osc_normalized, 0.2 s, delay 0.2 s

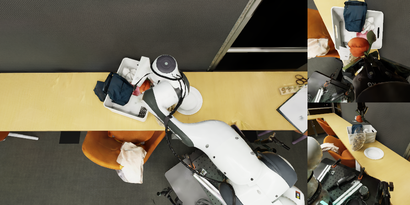R 773 121 352, 26 -2 -97, 62 -76 18, 13. Camera 455 310 1182, 26 -15 -95, -51 -86 -1

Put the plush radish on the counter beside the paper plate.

[-0.046, -0.117, 0.001, 0.011, -0.006, -0.008, 1.00]
